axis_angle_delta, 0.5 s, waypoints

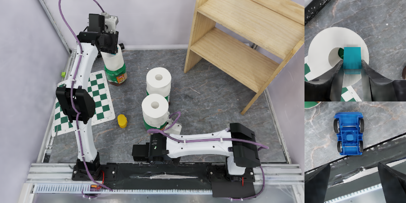R 65 -15 103, 45 -17 -88, -34 -94 1, 77. L 538 231 228, 68 -20 -71, -27 -96 0, 25. Camera -161 11 951, 49 3 -87, 1 -100 -3

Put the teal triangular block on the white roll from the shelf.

right position: 0.4 0.1 -0.9; rotation: -0.92 -0.26 0.29 0.5; gripper: 7.6
left position: 0.0 0.0 0.0; rotation: 0.25 -0.42 0.87 0.6; gripper: 4.4
